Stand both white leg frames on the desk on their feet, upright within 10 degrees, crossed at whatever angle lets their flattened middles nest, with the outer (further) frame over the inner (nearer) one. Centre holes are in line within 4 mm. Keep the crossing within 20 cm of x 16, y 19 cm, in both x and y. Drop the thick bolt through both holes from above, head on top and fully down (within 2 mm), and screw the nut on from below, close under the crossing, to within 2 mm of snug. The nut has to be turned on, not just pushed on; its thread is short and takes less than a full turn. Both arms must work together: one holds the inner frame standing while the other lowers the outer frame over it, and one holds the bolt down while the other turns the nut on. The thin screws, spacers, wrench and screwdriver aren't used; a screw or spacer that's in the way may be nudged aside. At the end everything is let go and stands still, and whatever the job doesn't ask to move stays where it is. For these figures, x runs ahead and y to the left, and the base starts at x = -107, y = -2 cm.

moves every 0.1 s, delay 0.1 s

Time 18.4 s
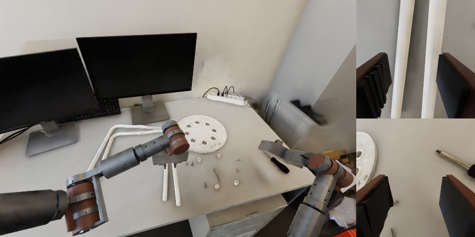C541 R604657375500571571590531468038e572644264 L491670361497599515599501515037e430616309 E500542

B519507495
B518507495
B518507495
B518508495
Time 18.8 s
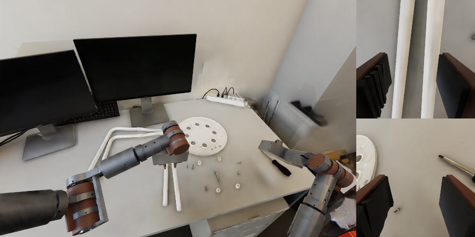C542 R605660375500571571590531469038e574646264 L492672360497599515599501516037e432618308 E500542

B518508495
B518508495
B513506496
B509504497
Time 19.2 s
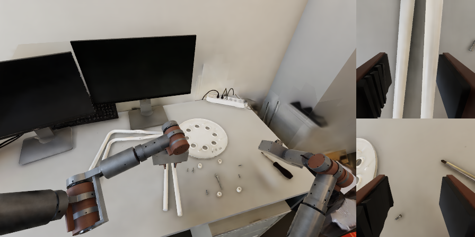C541 R606660372500571571589531468038e573646261 L492672359497599515599501515037e431618307 E500542

B504503499
hold
hold
hold
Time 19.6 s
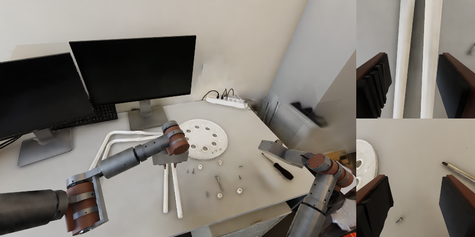C542 R601662373498571571590531470038e572649261 L489675357497599515598501518037e429620304 E500542

L506507504e504497500
L515520511500501500500e511490502
L514522511500502500500e512489502
L506509505e504496501
hold
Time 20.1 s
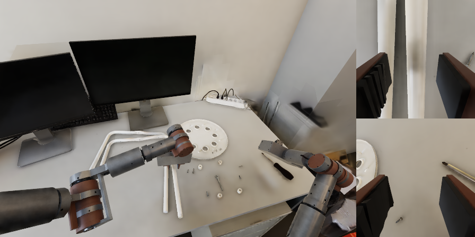C542 R601662373498571571590531470038e572649261 L493682360497599515599501516037e432618304 E500542

hold
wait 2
L500507501e500501499
L500520503e501502498
L499523503e501501498
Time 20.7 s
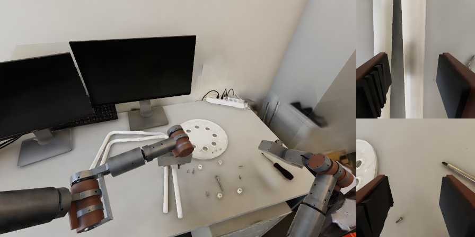C542 R601662373498571571590531470038e572649261 L493684361497599515599500516037e433618304 E500542

L499511501e500501499
hold
hold
hold
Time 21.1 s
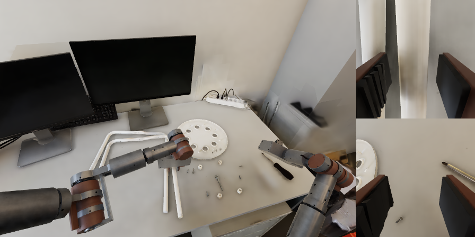C542 R601662373498571571590531470038e572649261 L493689361497599515599501516037e433618304 E500542

hold
L500499500500500500463
L500499500500500500463
L500500500500500500481
L500500500500500500481
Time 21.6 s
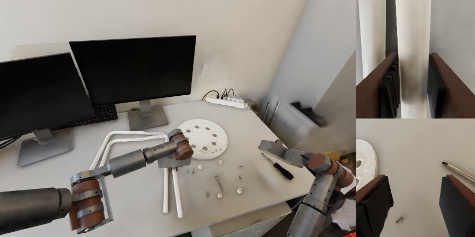C542 R601662373498571571590531470038e572649261 L493689361497599515599501516019e433618303 E500542

L500500500500500500481
L500485501508500501490
L499470501516499502490
L500467501518500501490
L500469502517501501490e486507503
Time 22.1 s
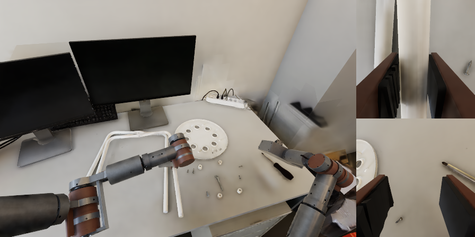C542 R601662373498571571590531470038e572649261 L493681361495595529599500517019e431622301 E500542

L501470503517502502490e488503505
L500469506517502502490
L500469504517503501490
L499470504518504501490
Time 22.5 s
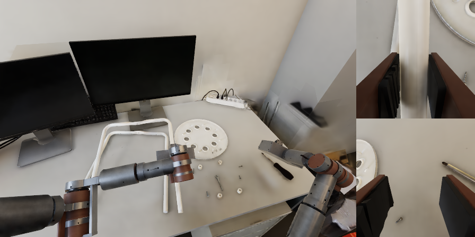C542 R601662373498571571590531470038e572649261 L493667363494584553599498515019e426625301 E500542

L499473502517505501490e493514489
L500474500517506501490e493517484
L500478498516507501490
L500479497515507501490
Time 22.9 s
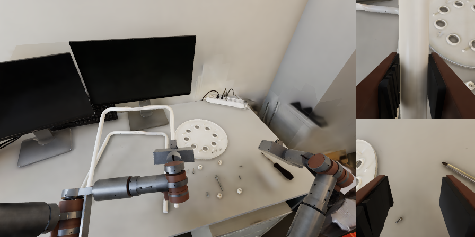C542 R601662373498571571590531470038e572649261 L493655364497568574600496507019e423630297 E500542

L499479496515508501490e486520481
L499480495515510501490e485525474
L499485491512511500490
L498486489511511500490
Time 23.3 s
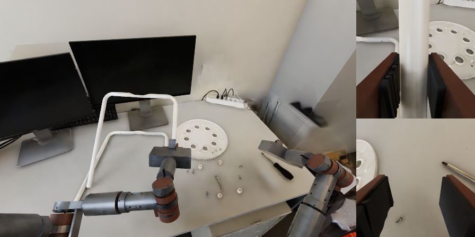C542 R601662373498571571590531470038e572649261 L493645363508549587600495493019e416638291 E500542

L499487486510514501490e475521475
L498490483508515501490e471521474
L496489483508515501490
L498489483508515500490
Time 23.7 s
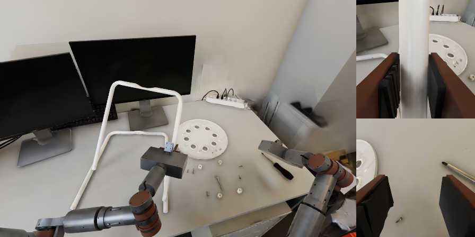C542 R601662373498571571590531470038e572649261 L493639357527536589596496472019e404646282 E500542

L499483482509515499490e467511483
L498480482509515498490e469509483
L497476482509514497490
L497471482509513495490
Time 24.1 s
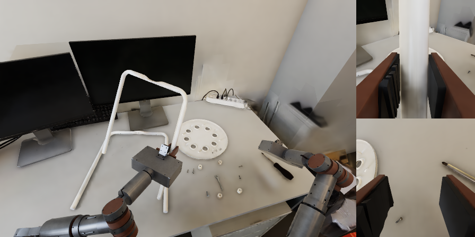C542 R601662373498571571590531470038e572649261 L494630349549523584587497450019e391649277 E500542

L498481491505507497490e486502492
L498497499e501504489
hold
hold
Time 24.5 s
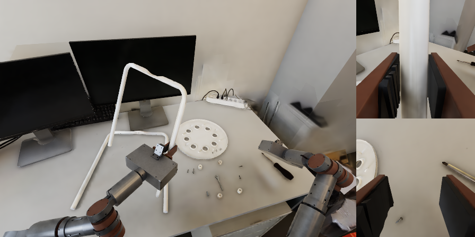C542 R601662373498571571590531470038e572649261 L493625345557516581582496443019e385650275 E500542

hold
hold
hold
hold
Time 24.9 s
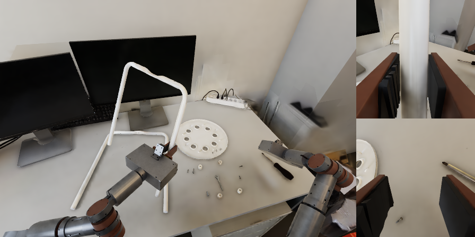C542 R601662373498571571590531470038e572649261 L493625345557516581582497443019e385650275 E500542

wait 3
L501500500501501500490e498500500
L503499498501502499490e497501497
L504499497501504497490e497502493
L506498495501505496490e494504488
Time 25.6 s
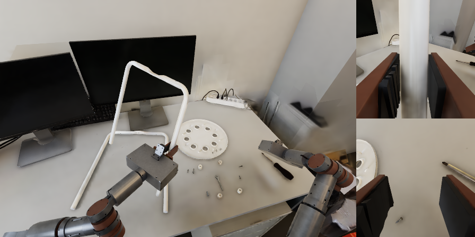C542 R601662373498571571590531470038e572649261 L495624345559514579580497441019e384650274 E500542

L506498493502506495490e494505485
L508497490503508494490e492505482
L506498487502509494490e491505479
L505497484503510493490e490505477
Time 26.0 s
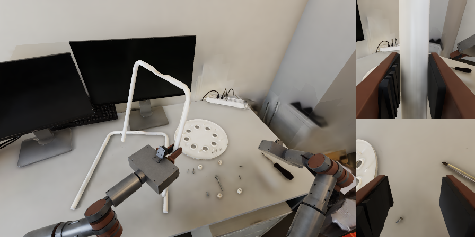C542 R601662373498571571590531470038e572649261 L498622341568506573573493432019e381652267 E500542

L504497482504510493490e489505475
L501499480503510493490e489504474
L499499477503511493490e488503473
L497499474504512493490e488502471
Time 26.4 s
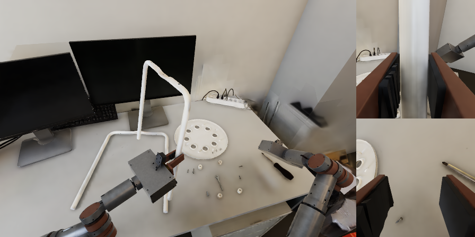C542 R601662373498571571590531470038e572649261 L500620332580494560559489420019e377654257 E500542

L495500473505511494490e489501472
L492501471504511494490e489500472
L491502470503511494490e489499473
L490502470503510495490e490498475
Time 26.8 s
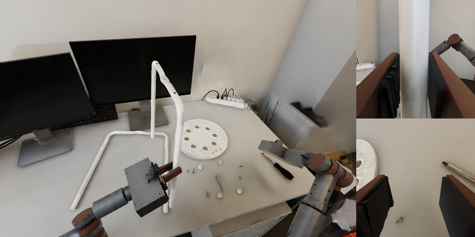C542 R601662373498571571590531470038e572649261 L498619320588481544543490410019e373654245 E500542

L489503470504510496490e491498476
L489503473503509497490e492497479
L490503476502507497490e493497482
L492503480501506498490e494497486
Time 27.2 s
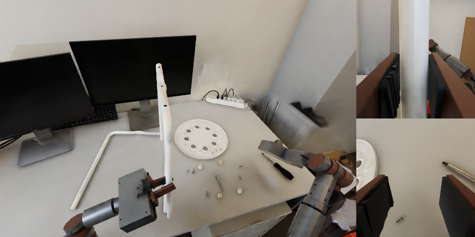C542 R601662373498571571590531470038e572649261 L494619307592473530529493405019e369653236 E500542

L494502485501505498490e496498490
L496501492e497499494
L498500497e498499498
L499500498
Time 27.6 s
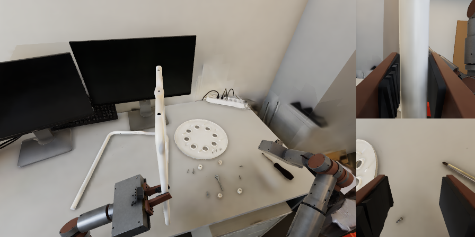C542 R601662373498571571590531470038e572649261 L492620302592471525524494403019e368653232 E500542

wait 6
B500505505
B499510510
B499515515
B498518517
B498519519
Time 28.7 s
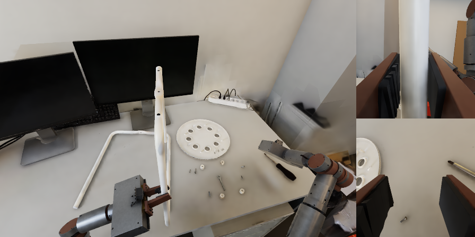C542 R600662374498571571590531471038e571649262 L491620301592471525524494403019e367653231 E500542

B498519519
B498519519
B498519519
B497519519
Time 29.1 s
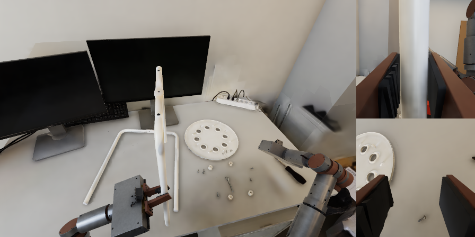C542 R605658373500571571589531468038e573645262 L494616305593471522521494402019e368649238 E500542

B497519520
B497519520
B498519520
B498519520
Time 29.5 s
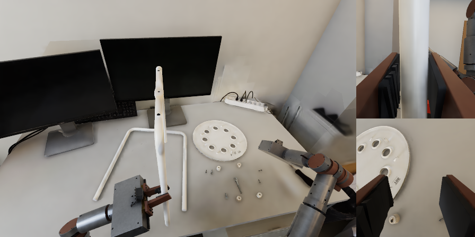C541 R605656378499571571590531470038e575642266 L495613307593471524523494403019e370646238 E500542

B498518519
B498518519
B498518519
B498519519
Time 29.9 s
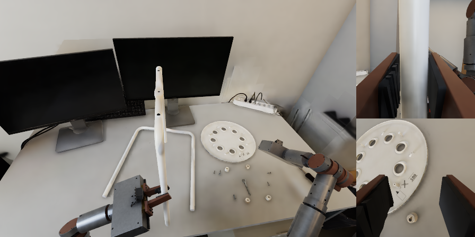C541 R601657379499571571590531470038e572644267 L492615308592471524523494403019e367648238 E500542

B498519520
B497519520
B498514515
B499509509
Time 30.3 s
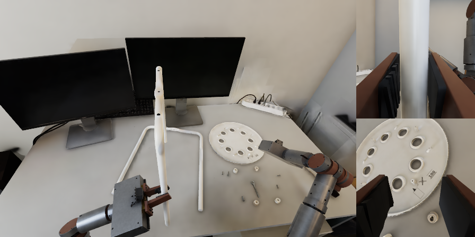C542 R606657376500571571590531469038e576644265 L496615306593471523522494403019e371648239 E500542

B500505505
hold
hold
hold
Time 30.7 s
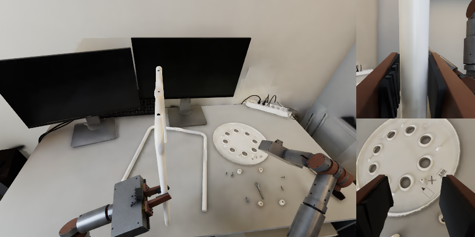C541 R605654372499571571590531470038e574640260 L495611301593471524523494403019e370644232 E500542

hold
R494501504500500502500e499499502
R478505512498498504500e499497508
R457509521496494507500e499495517
R438510528494491509500e498492526
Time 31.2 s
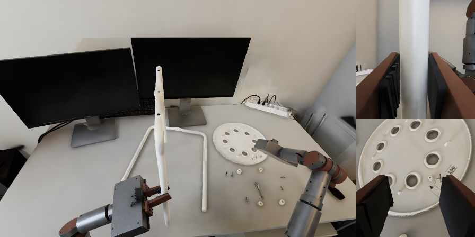C541 R598656375494572569589535471038e574639263 L495611301593471524523494403019e370644232 E500542

R423510530491489508500e498489532
R414509527489488505500e499486536
R413508521488488501500e499483539
R419508514488488497500e499480539
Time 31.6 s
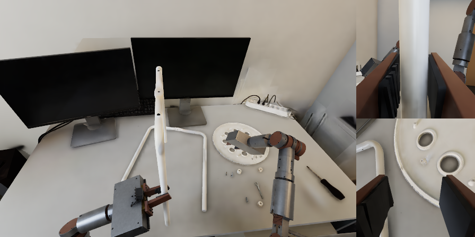C541 R564662385477581554589540479038e573635276 L495611301593471524523494403019e370644232 E500542

R433510507488489491500e500478539
R450511502490491487500e501477537
R470510501492494485500e502478533
R486510501494496483500e503478530
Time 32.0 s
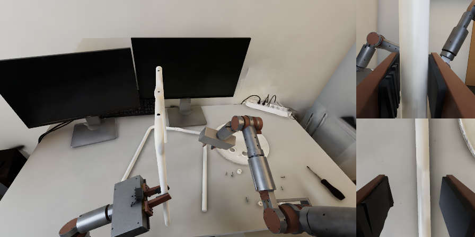C541 R538668387483592536596523486038e573626290 L495611301593471524523494403019e370644232 E500542

R497507502496498484500e502481524
R504504503498499487500e502485518
R504501503500500492500e501491510
R502500501e500497503
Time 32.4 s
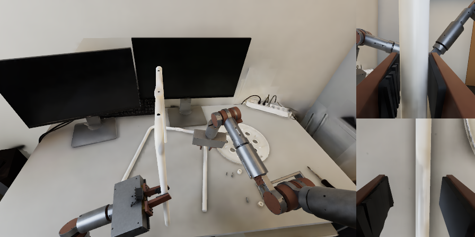C541 R537671387502595531599502488038e574619300 L495611301593471524523494403019e370644232 E500542

hold
hold
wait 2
R502511504e502500501
R506532510e504500502
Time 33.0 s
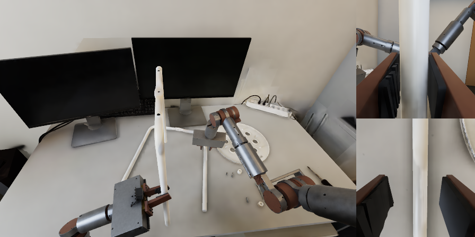C541 R537672388504595531599500488038e574619300 L495611301593471524523494403019e370644232 E500542

R507535510e504500502
R504518502e502500501
R501503500
hold
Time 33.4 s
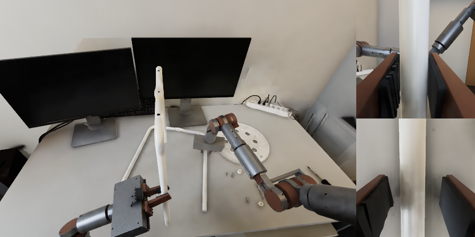C541 R539682390504595530599500488038e576619301 L495611301593471524523494403019e370644232 E500542

hold
hold
R500500500500499500462
R500500500500499500462
R500500500500500500482
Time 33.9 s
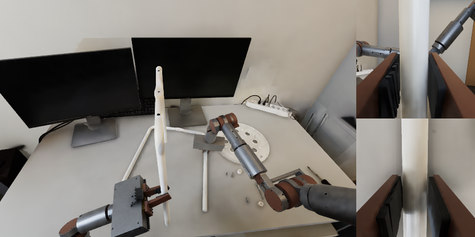C541 R539682390504595531599500488019e576619301 L495611301593471524523494403019e370644232 E500542

R500500500500500500482
R500500500500500500482
R492485499504494499490
R484470498509489498490
R480471496510487499490
R479475493509486500490
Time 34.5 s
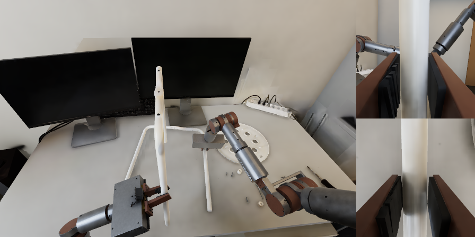C541 R536675390502592539600498499019e577622298 L495611301593471524523494403019e370644232 E500542

R482472490510486500490
R485469488512488501490
R490466491514491502490e521514489
R494463495515494503490e522512491
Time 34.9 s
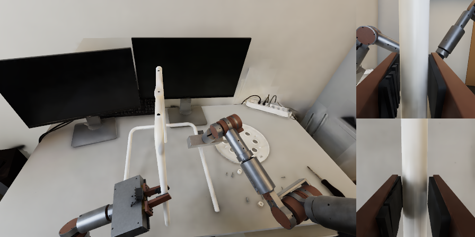C541 R528661386492584553598497519019e582627293 L495611301593471524523494403019e370644232 E500542

R495460501517496503490
R496458505518498503490
R497459509517499504490
R498459512517499504490
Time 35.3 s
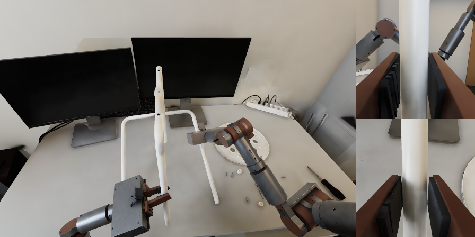C541 R525643387484567573597496525019e589631290 L495611301593471524523494403019e370644232 E500542

R499460513518499504490
R499461514518500504490
R498459515518499505490
R497456516518498505490
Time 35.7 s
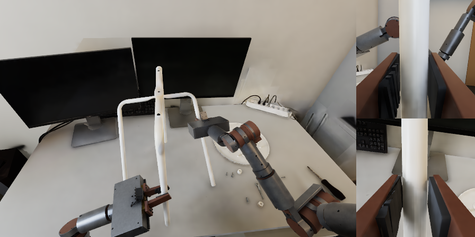C541 R525625393480543588596493526019e593632289 L495611301593471524523494403019e370644232 E500542

R499456514517499505490
R499452512518499506490
R499450508518499507490
R499450505517499506490
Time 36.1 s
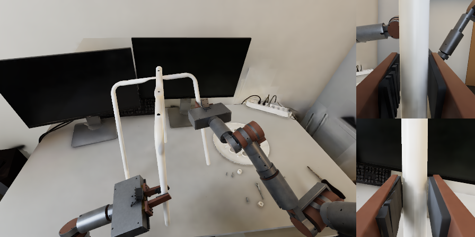C541 R523605399475516596596492527019e596632290 L495611301593471524523494403019e370644232 E500542

R500472502509499504490
R501493500502500502490
hold
hold
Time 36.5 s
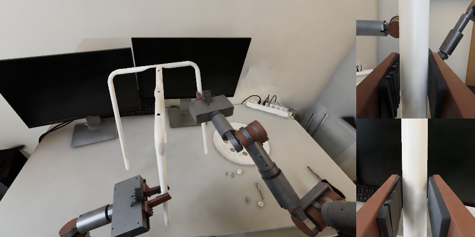C541 R524595400474504597596491526019e597632290 L495611301593471524523494403019e370644232 E500542

hold
hold
hold
hold
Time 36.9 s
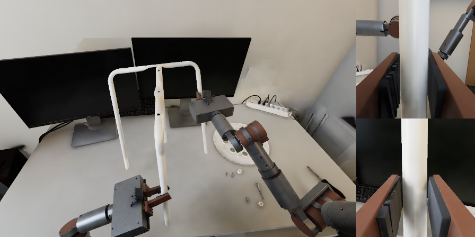C541 R524595400474504597596492526019e597632290 L495611301593471524523494403019e370644232 E500542

hold
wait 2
L503517501e507501492
L506548500499498501490e521501474
L505553499497497501490e524500469
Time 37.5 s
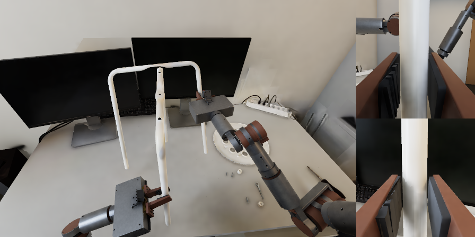C541 R524595400474504597596492526019e597632290 L496617301593471523523496403019e371644231 E500542

L502526500497498501490e512499483
L501505501
hold
hold
